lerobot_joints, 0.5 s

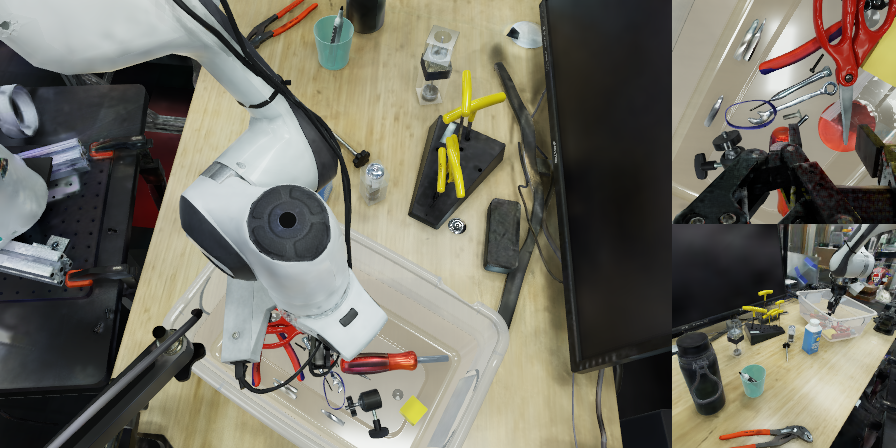R joints -7 25 -19 -124 22 151 -42, 518 -264 81, 7 -1 -100, 7 100 -1, 45. Camera 517 -466 815, 3 45 -89, 100 -6 0
{"j1.pos": -7.1, "j2.pos": 25.5, "j3.pos": -19.1, "j4.pos": -123.7, "j5.pos": 22.5, "j6.pos": 150.9, "j7.pos": -41.9, "grip.pos": 52}

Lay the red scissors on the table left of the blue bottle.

{"j1.pos": -3.6, "j2.pos": 21.2, "j3.pos": -21.0, "j4.pos": -129.0, "j5.pos": 17.1, "j6.pos": 148.8, "j7.pos": -40.1, "grip.pos": 51}
